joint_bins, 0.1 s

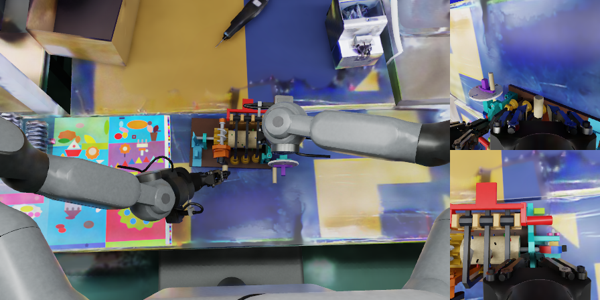R joints 16 53 -81 99 146 -10 60, 446 -112 84, 18 0 -98, -5 -100 -1, 10. L joints 154 56 -62 -111 36 24 4, 355 23 83, 31 -57 -76, 4 81 -58, 35. Camera 136 23 1135, 26 -1 -96, -3 -100 0

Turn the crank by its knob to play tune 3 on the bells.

128 128 128 128 128 128 128 0 129 129 127 129 128 128 128 103
